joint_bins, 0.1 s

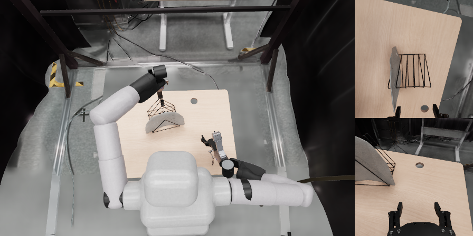R joints -25 75 -40 -130 51 -8 -40, 321 -204 159, 82 22 -53, 26 -97 0, 69. L joints -110 7 128 -60 123 -48 62, 508 73 291, 1 -1 -100, 98 21 1, 70. Camera -8 6 1379, 34 -2 -94, -4 -100 1

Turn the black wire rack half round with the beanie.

done
